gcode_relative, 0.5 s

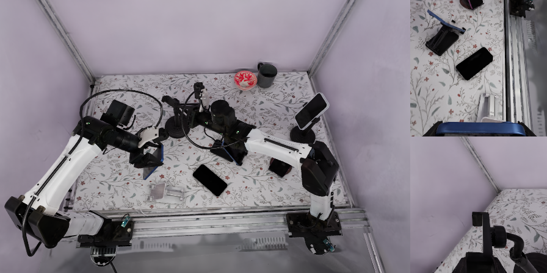R 374 94 274, 56 81 -15, 63 -54 -56, 24. L 205 166 251, -8 -70 -71, -98 -6 18, 71. Camera -107 32 971, 46 -3 -89, -4 -100 1

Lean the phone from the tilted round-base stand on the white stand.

T1 G91 G1 X43.9 Y-42.6 Z0.7 A-3.3 B-1.1 C14.1 S0.0
T2 G91 G1 X-50.0 Y-12.7 Z-49.9 A5.6 B-4.5 C-7.8 S29.5
